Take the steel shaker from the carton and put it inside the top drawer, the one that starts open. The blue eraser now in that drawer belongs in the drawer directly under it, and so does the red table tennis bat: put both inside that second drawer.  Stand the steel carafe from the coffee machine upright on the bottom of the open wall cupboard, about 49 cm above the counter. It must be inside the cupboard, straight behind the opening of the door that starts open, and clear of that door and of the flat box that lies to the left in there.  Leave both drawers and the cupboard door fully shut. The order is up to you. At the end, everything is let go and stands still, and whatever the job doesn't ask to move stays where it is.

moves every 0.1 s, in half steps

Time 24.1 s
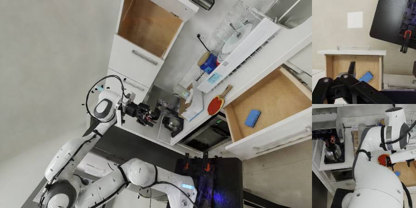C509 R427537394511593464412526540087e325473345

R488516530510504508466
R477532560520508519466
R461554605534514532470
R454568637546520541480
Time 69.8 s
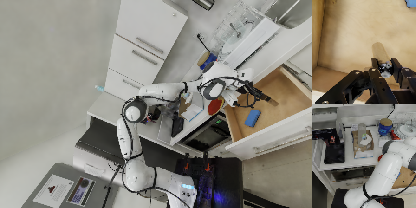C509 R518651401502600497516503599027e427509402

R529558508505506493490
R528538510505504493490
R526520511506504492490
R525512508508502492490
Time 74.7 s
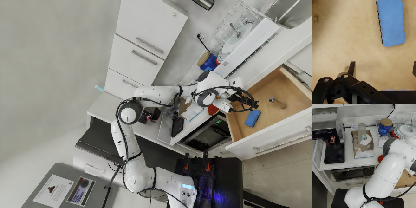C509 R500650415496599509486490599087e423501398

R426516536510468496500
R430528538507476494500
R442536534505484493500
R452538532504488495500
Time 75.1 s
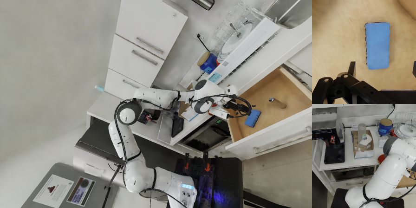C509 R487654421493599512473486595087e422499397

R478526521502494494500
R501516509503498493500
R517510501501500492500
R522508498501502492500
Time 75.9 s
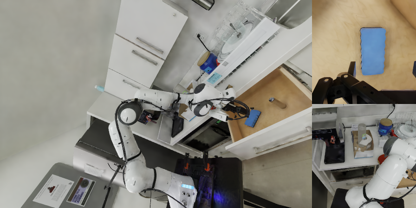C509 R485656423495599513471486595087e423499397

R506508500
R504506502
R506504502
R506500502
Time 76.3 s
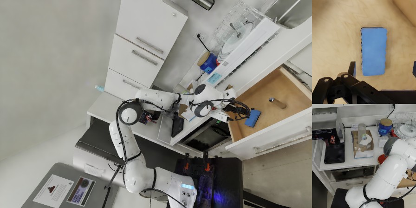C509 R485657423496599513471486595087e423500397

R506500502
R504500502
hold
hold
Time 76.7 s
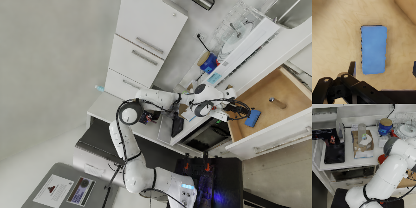C509 R486657423496599513471486595087e423500397

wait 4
R509526504
R521556507
R517584505
R511604505
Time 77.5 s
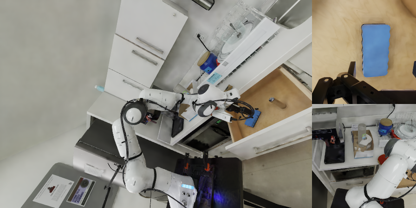C509 R487663423495599513471486595087e426505397

R498600499
R491586496
R494554498
R503526499
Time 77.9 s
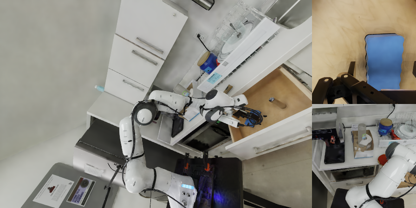C509 R484676423494599513472486595087e430515398

R508504501
R511496500
R509494499502498496460
R504496500501498498460
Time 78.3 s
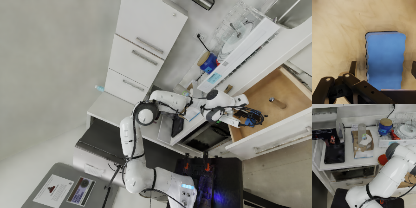C509 R486676423495599513472486595079e431516398

R501496498501498498460
R501498498501498498460
R498498499501498498460
R496498498500500500460
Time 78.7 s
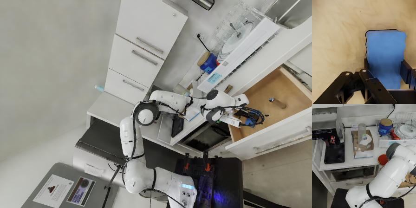C509 R486676423496599514471486595048e431516397

R496498498500500500460
R496498498500500500460
R496498498500500500460
R496498498
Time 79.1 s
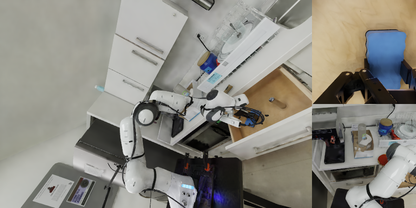C509 R486676423496599514471486595048e431516397

R496498498
R496498498
R496498498
R496498498
R496498498
R496498498
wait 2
R501468492
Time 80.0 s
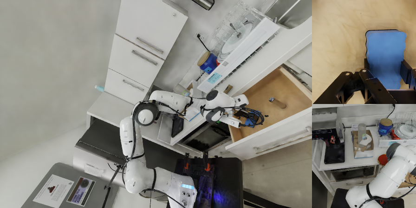C509 R486676423496599514471486595048e430515397

R505438487
R512404481
R513378479
R520354484498514504490
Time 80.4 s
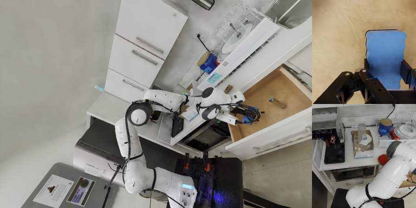C509 R489665421498599514471486595048e427507395

R524338490496530505490
R543318505495546507490
R559304520493554506490
R591300547493562506490
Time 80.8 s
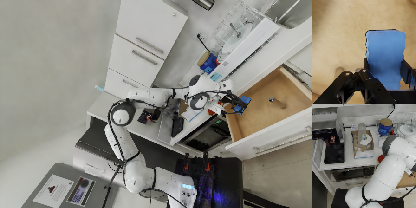C509 R497639420500599512490488599048e418493396

R620302565493566506490
R654338588493564506490
R674374603493558506490
R672438607491552505490
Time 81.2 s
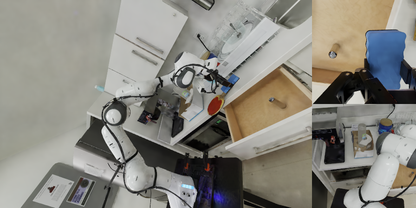C509 R516611431503599512521488597048e413489401

R667494609491550505490
R627576586490540504490
R589634567490532502490
R548652542490520502490
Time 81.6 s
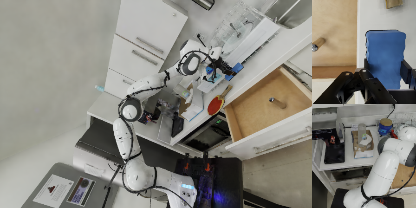C509 R532617441503600509539491592048e422505407

R523644529493512501490
R517604522496506498490
R515572521
R515534526
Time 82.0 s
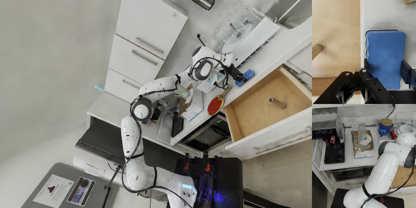C509 R531635440501600505541494591048e426516409

R516512528
R516502528
R514504528
R513506527
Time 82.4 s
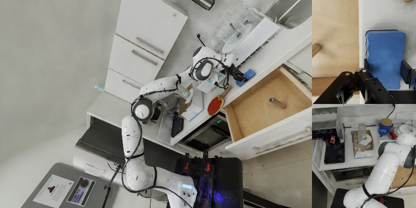C509 R532635441502600506541494591048e427517409

R509506525
R508506518501502498521
R505504509500502500521
R501502503500502500521
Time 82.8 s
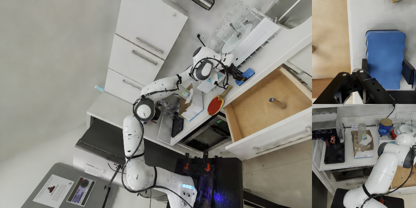C509 R534636444503600507543492590059e427519410

R499502497499500502515
R498498495499500502506
R498496495
R495496496
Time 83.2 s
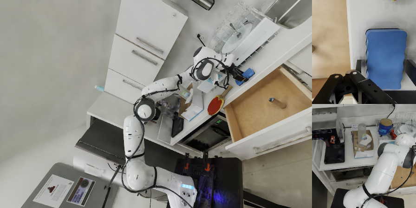C509 R534636443504600506543493590070e427520411

R494496498
R494496500
R494496500
R496496500
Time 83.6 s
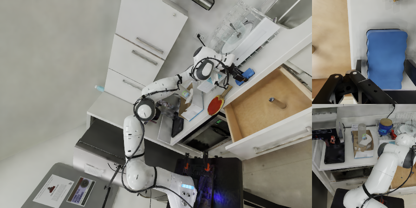C509 R534636443503600506543493590070e427520411

R496496498
R498496499
R498496499
R498496499
R498496499
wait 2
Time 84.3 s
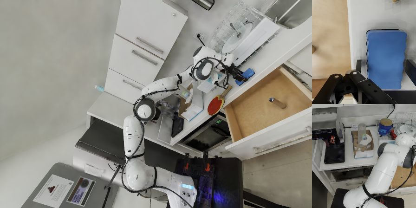C509 R534636443503600506543493590070e427520411

hold
hold
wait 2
R497468497
R495436496
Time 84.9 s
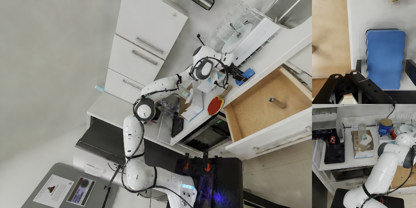C509 R534634444503600507543493590070e427518410

R475422466506500496500
R456418434513500495500
R424442390522498490500
R403466360530498484500
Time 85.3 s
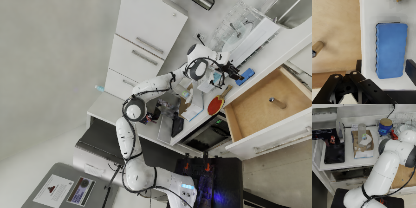C509 R531624435506599514544485589070e423505404

R381486344533498483500
R368494339532496481500
R367496340531496478460
R372494345532496476460
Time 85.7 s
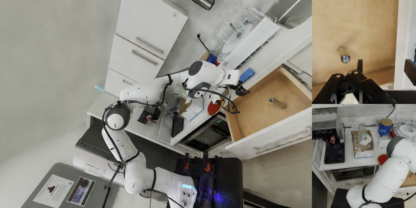C509 R515625411512593533542465583062e418490386

R378498345530498476460
R386504342530498476460
R391512342530498476460
R395518348532498476463
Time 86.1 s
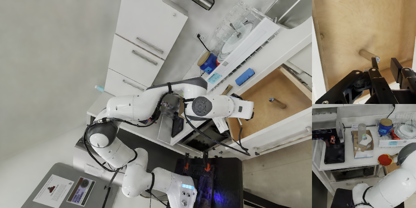C509 R497627386522584550538445575022e411483366

R399524354534498475473
R404528356536498476483
R419554377536500476493
R436586393533500477500
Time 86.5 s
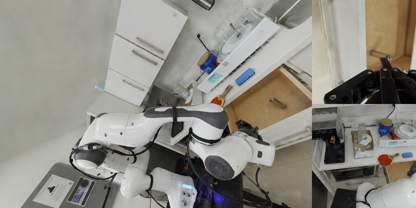C509 R481631365530569566531428562000e407485349

R464624435527500483500
R492652466521500487500
R519644497515498491500
R533626514510498491500
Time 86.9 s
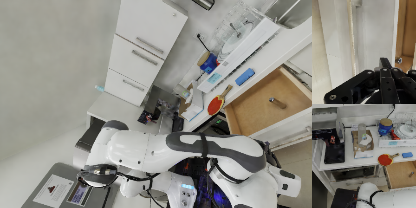C509 R475647360534559573527419552000e412498336

R539590521505498493500
R542562524
R541540526
R539528527
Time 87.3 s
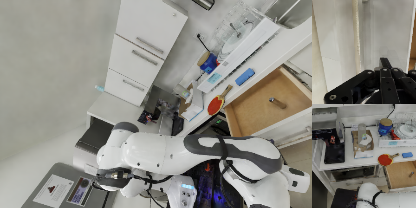C509 R479654366535555576525416549000e416507334

R534526527494500500500
R532528528492500499500
R528532527491502501500
R527536529491502501500
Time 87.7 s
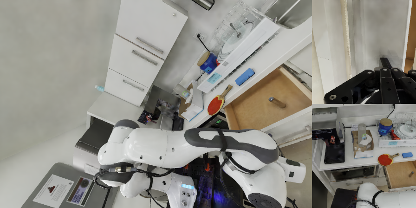C509 R482653371535555576524416549000e418508336

R535534547498500499500
R542534565503500497500
R553534591509500493500
R562534611513500490500
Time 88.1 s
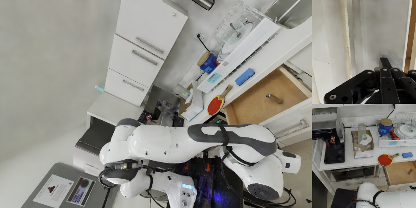C509 R487653379537551578523414545000e420510338

R568534622517500490500
R570534627517500490500
R570534627520500489500
R571534625520500489500
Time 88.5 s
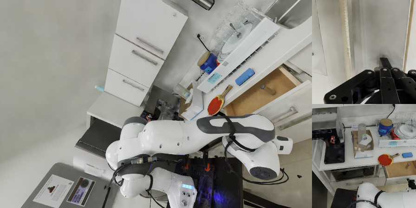C509 R495653397539541583518409537000e424517340

R569532624522500490500
R569532624522500488500
R566532617521500487500
R563532609520502489500
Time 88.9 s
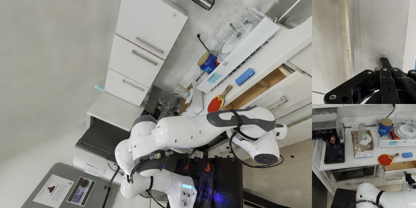C509 R503653415540529587513404526000e429527344

R556532595515502491500
R550532582509502495500
R545532573
R545530569502502496500
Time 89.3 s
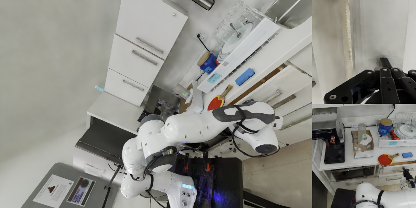C509 R509654427541522589510402519000e432534348

R543530568
R543530568501502498500
R539530557
R533532546
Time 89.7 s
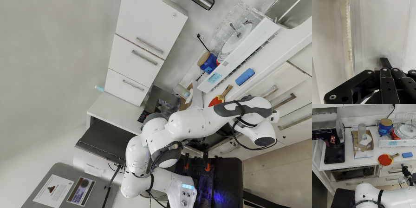C509 R513653436541519589508402517000e434538353

R527532533
R524532525495504502500
R523532523494504504500
R523532523494504504500
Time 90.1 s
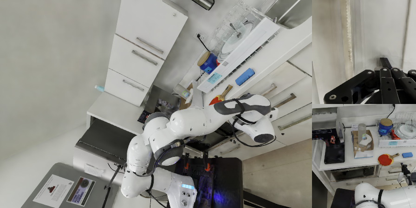C509 R515653439541518590507402516000e434539355

R522532524494504504500
R524532525494504504500
R524532525494504504500
R524532525494504504500
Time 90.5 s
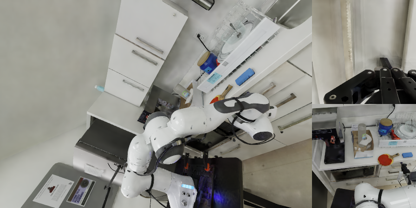C509 R516653442541518590507402516000e435540356

R522532520494504504500
R518532514494504504500
R516532509494504504500
R515532506494504504500
